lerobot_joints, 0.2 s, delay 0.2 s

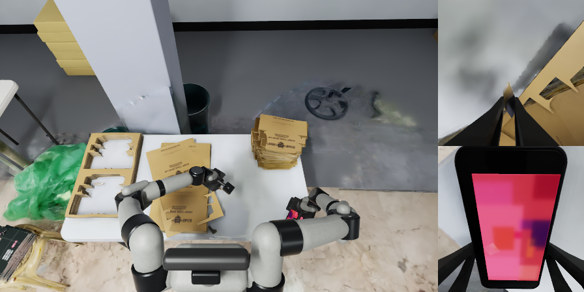R joints -49 63 -86 -72 -55 -32 -21, 292 -409 37, -1 -1 -100, 51 86 -1, 80. L joints -47 27 -73 -92 -24 17 -60, 414 -15 97, -1 -19 -98, -79 61 -10, 13. Camera -81 -35 1260, 53 1 -85, -1 -100 -1
{"right_j1.pos": -49.4, "right_j2.pos": 63.0, "right_j3.pos": -86.0, "right_j4.pos": -71.8, "right_j5.pos": -55.4, "right_j6.pos": -31.6, "right_j7.pos": -20.9, "right_grip.pos": 89, "left_j1.pos": -46.7, "left_j2.pos": 26.7, "left_j3.pos": -72.8, "left_j4.pos": -91.8, "left_j5.pos": -23.8, "left_j6.pos": 17.3, "left_j7.pos": -60.5, "left_grip.pos": 14}

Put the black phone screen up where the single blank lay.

{"right_j1.pos": -47.1, "right_j2.pos": 61.1, "right_j3.pos": -84.7, "right_j4.pos": -69.2, "right_j5.pos": -56.7, "right_j6.pos": -30.8, "right_j7.pos": -19.4, "right_grip.pos": 76, "left_j1.pos": -45.5, "left_j2.pos": 21.8, "left_j3.pos": -72.6, "left_j4.pos": -89.6, "left_j5.pos": -24.2, "left_j6.pos": 22.8, "left_j7.pos": -60.5, "left_grip.pos": 0}
